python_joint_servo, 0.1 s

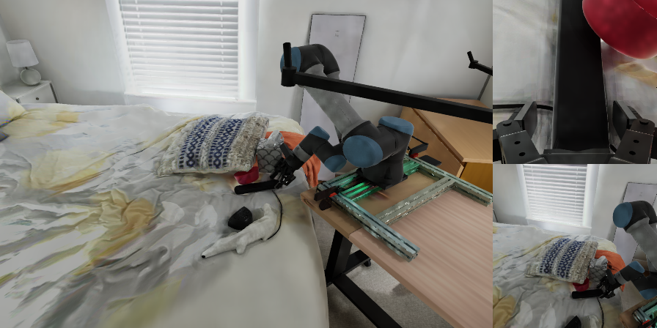R joints -177 -29 153 -234 -57 298, 302 288 13, 26 57 -78, 94 -33 7, 62. Camera -539 966 800, 71 -45 -54, -53 -85 0
arm.servo_j([-3.083, -0.514, 2.673, -4.083, -0.990, 5.193])
arm.gripper.move(0.062)

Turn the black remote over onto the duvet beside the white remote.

arm.servo_j([-3.090, -0.452, 2.651, -4.121, -0.988, 5.188])
